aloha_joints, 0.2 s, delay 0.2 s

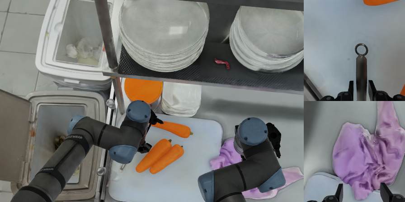R joints -68 -77 -121 -73 82 97, 408 -321 189, 3 -14 -99, -97 -26 0, 60. L joints -106 -107 -113 -63 92 9, 415 60 40, -19 9 -98, -42 -91 0, 26. Camera 133 -35 1460, 32 3 -95, 8 -100 0
[-1.843, -1.860, -1.973, -1.092, 1.604, 0.159, 0.30, -1.181, -1.344, -2.113, -1.274, 1.431, 1.696, 0.68]

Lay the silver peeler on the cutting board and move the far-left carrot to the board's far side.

[-1.837, -1.775, -1.944, -1.195, 1.607, 0.164, 0.42, -1.181, -1.344, -2.113, -1.274, 1.431, 1.696, 0.68]
